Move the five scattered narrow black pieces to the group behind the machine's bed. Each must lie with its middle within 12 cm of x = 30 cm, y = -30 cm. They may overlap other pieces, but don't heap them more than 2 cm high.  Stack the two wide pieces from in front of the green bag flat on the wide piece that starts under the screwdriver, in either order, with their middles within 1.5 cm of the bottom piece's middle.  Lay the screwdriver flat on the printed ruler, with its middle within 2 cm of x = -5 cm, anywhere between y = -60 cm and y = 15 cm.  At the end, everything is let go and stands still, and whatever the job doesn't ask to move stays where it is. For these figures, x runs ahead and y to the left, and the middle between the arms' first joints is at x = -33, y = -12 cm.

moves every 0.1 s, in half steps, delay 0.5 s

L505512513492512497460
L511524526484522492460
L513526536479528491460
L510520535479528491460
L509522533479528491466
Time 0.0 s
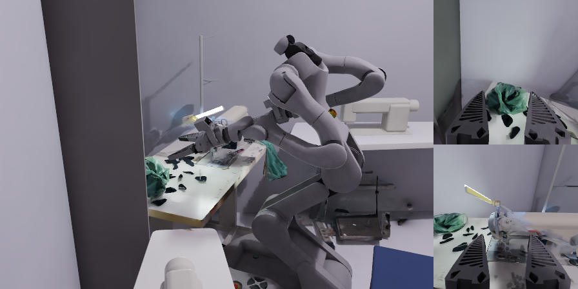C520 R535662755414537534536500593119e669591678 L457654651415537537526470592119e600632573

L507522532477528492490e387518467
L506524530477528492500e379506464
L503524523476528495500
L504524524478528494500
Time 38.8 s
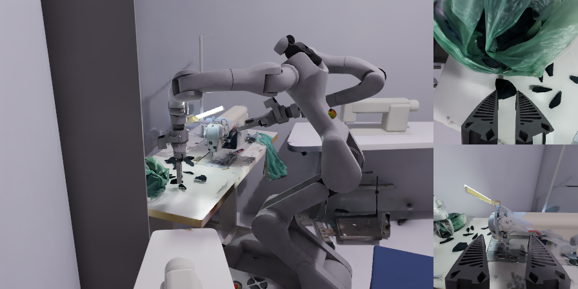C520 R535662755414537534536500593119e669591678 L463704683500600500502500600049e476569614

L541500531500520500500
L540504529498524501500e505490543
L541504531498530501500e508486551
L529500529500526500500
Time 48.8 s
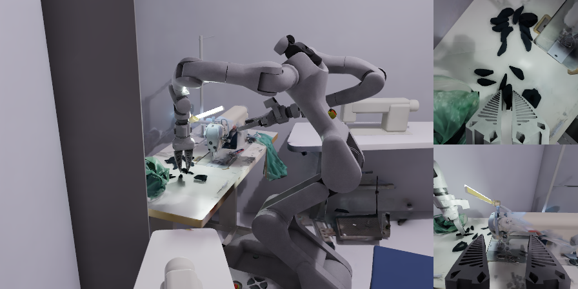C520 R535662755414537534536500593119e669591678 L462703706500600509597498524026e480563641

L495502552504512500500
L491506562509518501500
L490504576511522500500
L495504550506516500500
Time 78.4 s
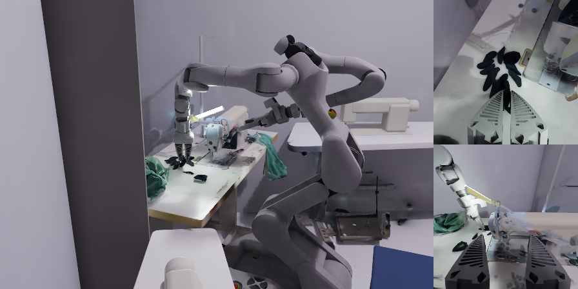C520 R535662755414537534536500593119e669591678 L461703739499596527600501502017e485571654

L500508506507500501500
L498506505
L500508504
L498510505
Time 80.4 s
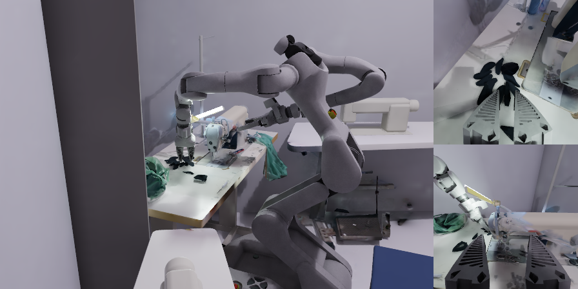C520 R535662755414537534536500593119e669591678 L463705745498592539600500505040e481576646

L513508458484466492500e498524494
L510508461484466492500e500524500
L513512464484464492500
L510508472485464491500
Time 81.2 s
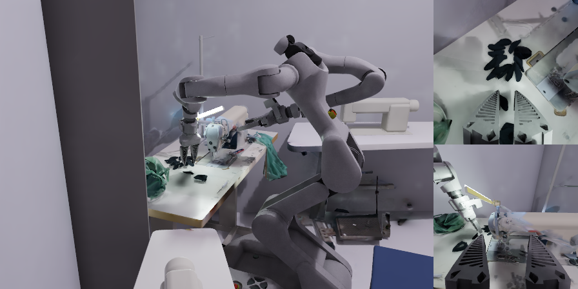C520 R535662755414537534536500593119e669591678 L468704727495598518586496550040e480579643

L493492499493478499500
L493494499496486500500
L500498494495488498500
L502500490495488498500e510480518
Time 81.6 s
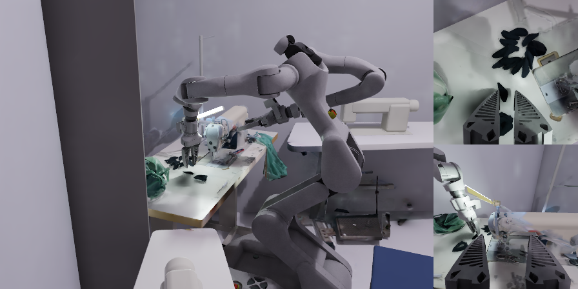C520 R535662755414537534536500593119e669591678 L470705723497600508573497568040e481580647

L502502490497488497500e510478518
L497492503500492500500
L500494506
L502498504
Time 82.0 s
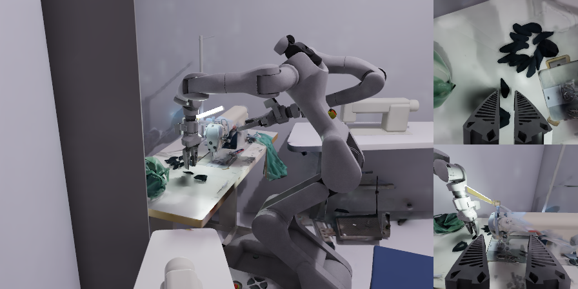C520 R535662755414537534536500593119e669591678 L470705721499600502562499578040e484577651

hold
hold
hold
hold
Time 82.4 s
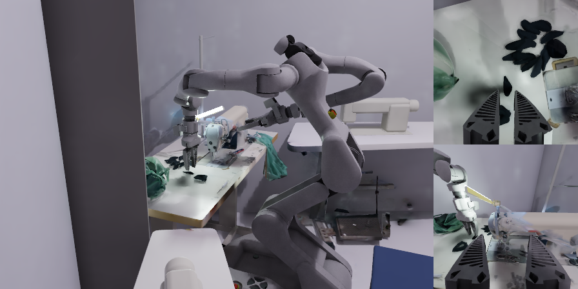C520 R535662755414537534536500593119e669591678 L470706720499600500558500582040e485575653

L496510502
L494518502
L497522503
L497520503
L497516503
L499514503
L498514501e511502515
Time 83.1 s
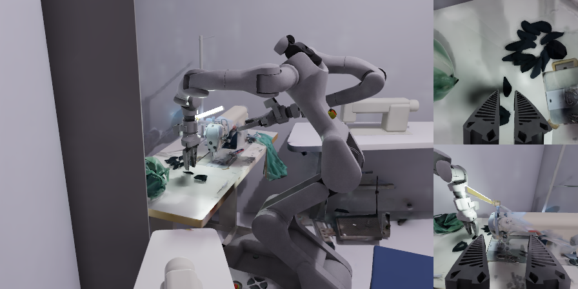C520 R535662755414537534536500593119e669591678 L469707720500600500557500582040e485576654

L498514501e511502515
L497506508
L500504506
L503504501
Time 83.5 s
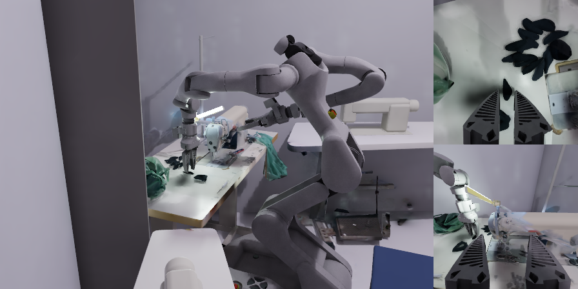C520 R535662755414537534536500593119e669591678 L469710721500600500557500582040e486578656

L503504501
hold
hold
hold
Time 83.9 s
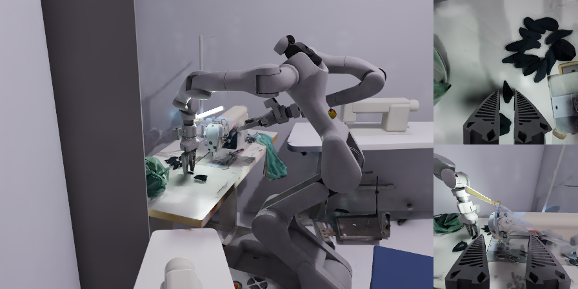C520 R535662755414537534536500593119e669591678 L468712721499600500557501582040e488579658

hold
hold
L500500500500500500495
L500502500500500500495
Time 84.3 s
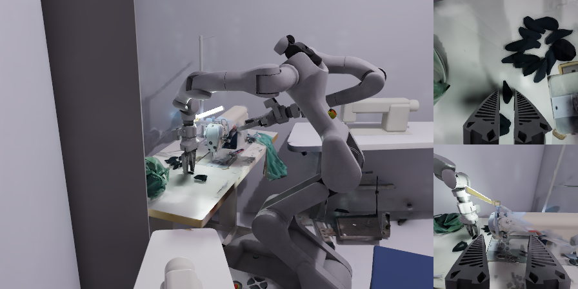C520 R535662755414537534536500593119e669591678 L468712721500600500557500582040e488579658

L500502500500500500495
L500500500500500500495
L500500500500500500495
L500500500500500500495
L500500500500500500495
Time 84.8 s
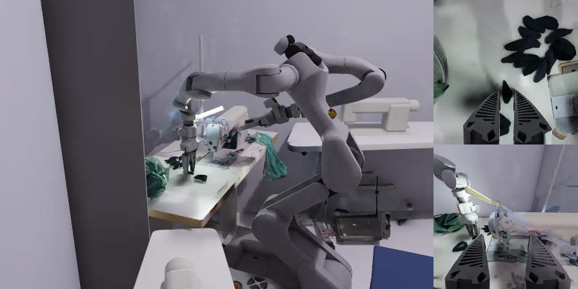C520 R535662755414537534536500593119e669591678 L468712721500600500557500582035e488579658

L500500500500500500495
L500500500500500500495
L500500500500500500495
L500500500500500500495
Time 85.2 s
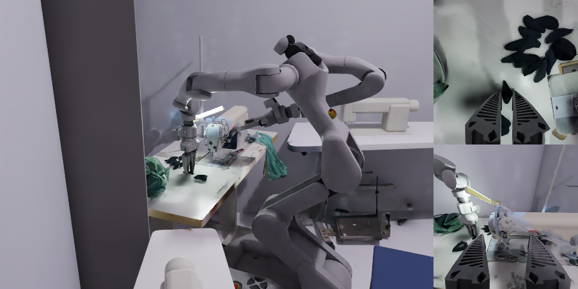C520 R535662755414537534536500593119e669591678 L468712721500600500557500582029e488579658

L500500500500500500509
L495480504503502501500
L492458506503506501500
L476452521506508504500
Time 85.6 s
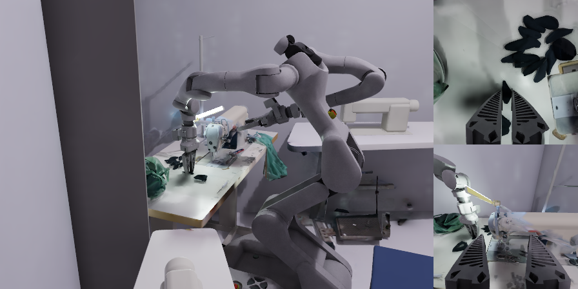C520 R535662755414537534536500593119e669591678 L468712721500600500557500582025e488579658

L464460532507510506500
L451474544508512508500
L448486552509514507500
L451492553509514507500
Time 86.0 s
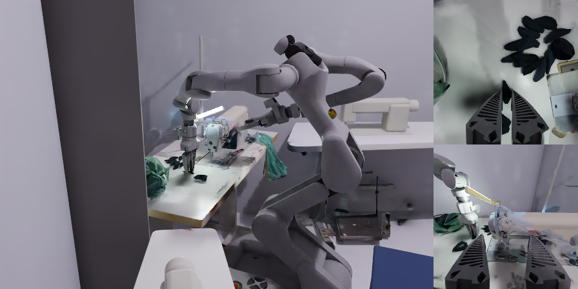C520 R535662755414537534536500593119e669591678 L468709721499600501559500581025e488578659

L472496536506510504500
L474500537507512506500
L458502546510518509500
L459500552513520510500
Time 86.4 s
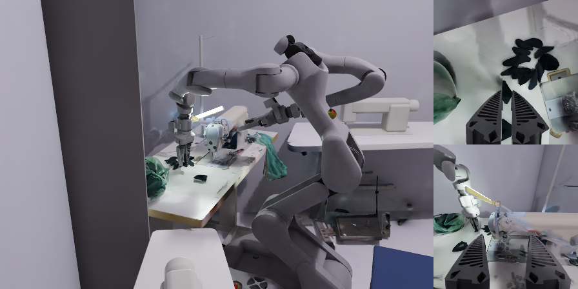C520 R535662755414537534536500593119e669591678 L458703729494600507566499575025e491576663

L467500551515524511500
L467502546515524511500
L472500531513518510500
L475502523514520512500e440478445
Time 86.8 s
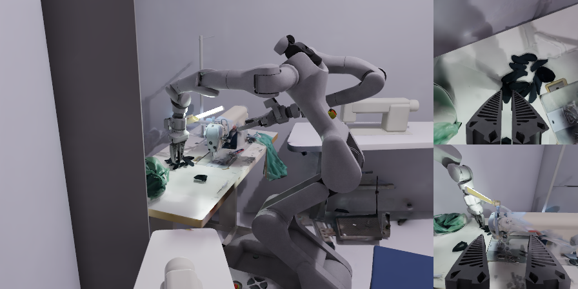C520 R535662755414537534536500593119e669591678 L448703737489599513573499568025e499579671

L473504518516522513500
L479506511514516507500
L484506509509510505500
L489506511506506504500
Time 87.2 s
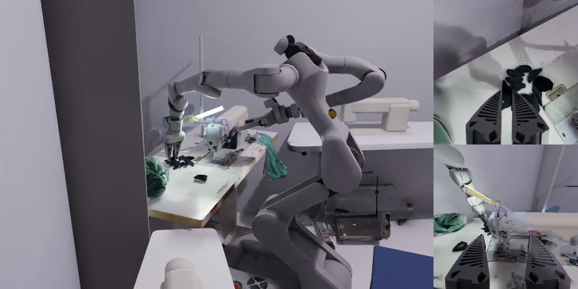C520 R535662755414537534536500593119e669591678 L443704745486596525583498556025e499580671

L493508509503506503500
L497510508
L497506508503502501500
L499508507e497508497
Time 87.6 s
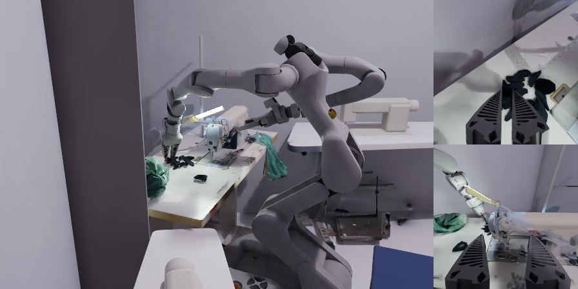C520 R535662755414537534536500593119e669591678 L439705747483593533589500546025e492578664

L499510503
L502514499
L499508498
hold
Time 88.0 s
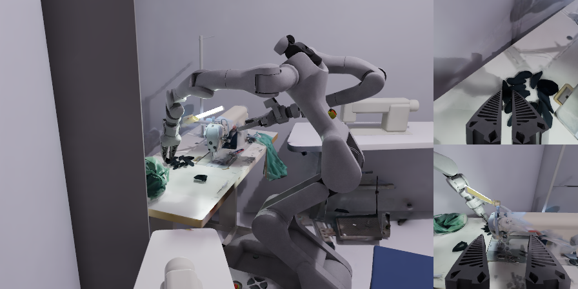C520 R535662755414537534536500593119e669591678 L438707749483592536590500543025e492579664

hold
hold
L500500500500500500525
L500498500500500500525
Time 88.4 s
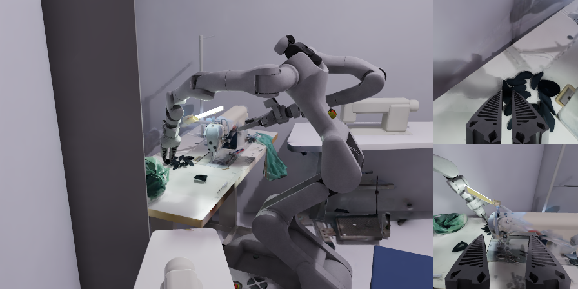C520 R535662755414537534536500593119e669591678 L438709749483591536591500542025e492581664

L500476494500500500515
L500454485
L496430454
L493418425
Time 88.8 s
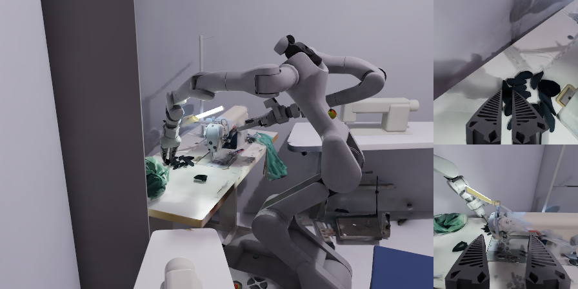C520 R535662755414537534536500593119e669591678 L438709749483592536591500542035e492580663

L489442446
L489472483e485484463
L496492502e495502487
L500504494
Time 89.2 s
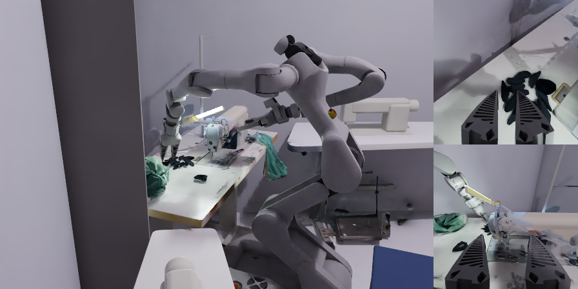C520 R535662755414537534536500593119e669591678 L439702745483592536591500542049e488575658

L500502496
hold
hold
hold
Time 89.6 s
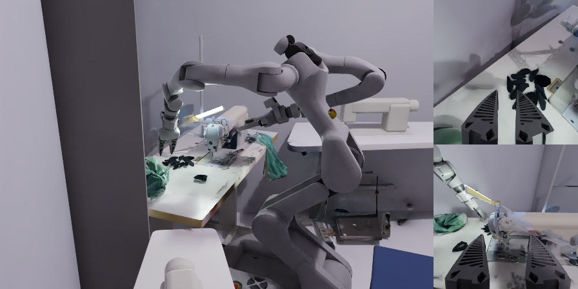C520 R535662755414537534536500593119e669591678 L437695739483591537591500542049e482567648

hold
hold
hold
hold
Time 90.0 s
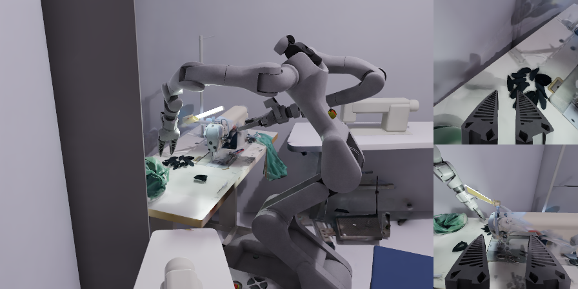C520 R535662755414537534536500593119e669591678 L437695738483592536591500542049e482568647

hold
hold
hold
hold
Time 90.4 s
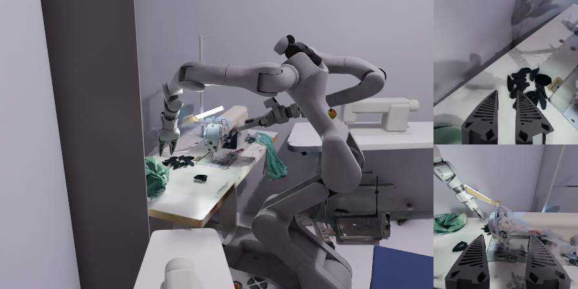C520 R535662755414537534536500593119e669591678 L437695738483591536591500542049e482568647

hold
hold
hold
hold
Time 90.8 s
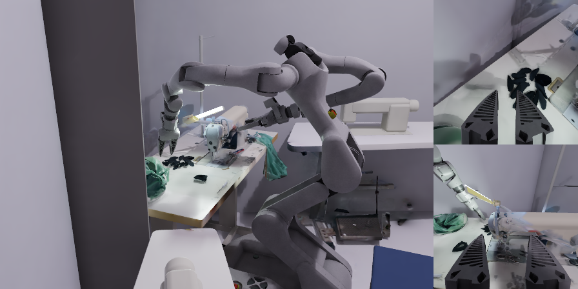C520 R535662755414537534536500593119e669591678 L437695738483592536591500542049e482568647

hold
hold
hold
hold
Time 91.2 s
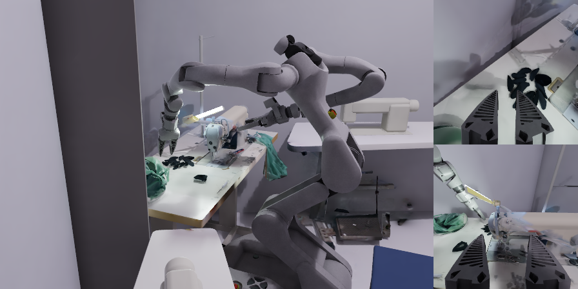C520 R535662755414537534536500593119e669591678 L437695738483592536591500542049e482568647

done
